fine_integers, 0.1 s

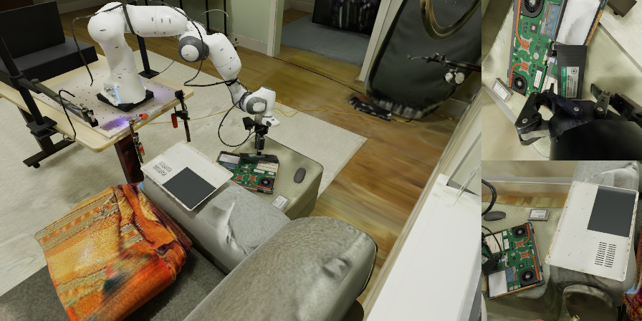R 512 324 30, 6 -32 -95, -60 74 -29, 88. Camera 1116 -738 1056, -42 62 -67, 83 56 0
51224,32382,2979,9881,-28870,5026,8820

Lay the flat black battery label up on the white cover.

52050,31975,-7,10120,-28942,5000,8810
